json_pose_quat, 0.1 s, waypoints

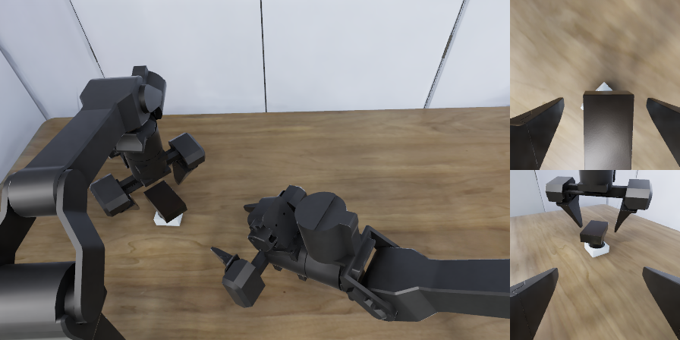R 230 139 87, 48 82 -30, 86 -50 0, 86. L 325 293 64, 16 15 -98, 68 -74 0, 82. Camera -62 65 551, 67 8 -74, 4 -100 -6
{"right": {"position": [0.230, 0.139, 0.087], "rotation": [0.293, -0.698, -0.402, -0.515], "gripper": 0.086}, "left": {"position": [0.325, 0.293, 0.064], "rotation": [0.043, -0.926, -0.360, -0.103], "gripper": 0.082}}

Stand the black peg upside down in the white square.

{"right": {"position": [0.230, 0.139, 0.088], "rotation": [0.292, -0.698, -0.400, -0.517]}, "left": {"position": [0.325, 0.293, 0.078], "rotation": [0.042, -0.927, -0.358, -0.104], "gripper": 0.086}}
